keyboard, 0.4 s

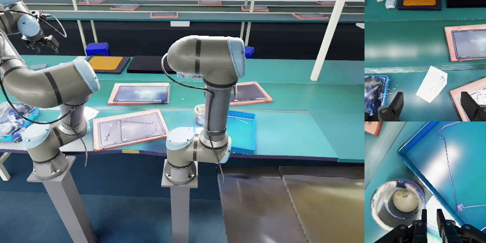R 164 751 1148, 0 100 1, 57 1 -82, 18. L -666 444 1187, 2 87 49, 100 0 -5, 87. Camera 881, 0 59 81, 100 0 0

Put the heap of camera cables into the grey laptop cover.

R> d67 f34 s1 q7 x1
